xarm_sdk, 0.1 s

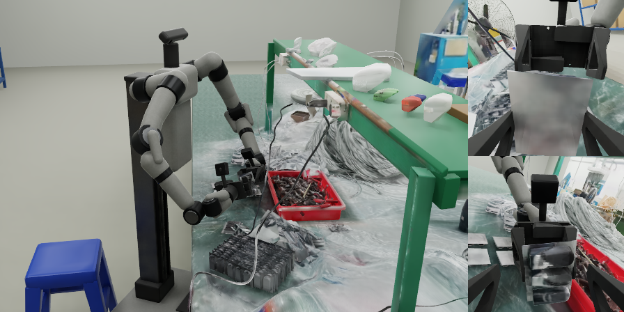R 340 -183 153, 0 100 6, 95 -2 33, 79. L 356 -135 126, 9 -100 -1, -95 -8 -30, 59. Camera 900 -1702 840, -34 88 -34, 93 36 0
right.set_servo_cartesian([339.9, -183.5, 153.3, 78.9, -70.6, -169.5])
right.set_gripper_position(751)
left.set_servo_cartesian([356.4, -134.6, 125.9, -92.9, -72.5, -172.4])
left.set_gripper_position(555)

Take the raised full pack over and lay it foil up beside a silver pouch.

right.set_servo_cartesian([346.3, -197.0, 149.4, 102.8, -69.0, -189.7])
right.set_gripper_position(761)
left.set_servo_cartesian([354.6, -126.1, 121.9, -107.9, -69.4, -160.7])
left.set_gripper_position(514)
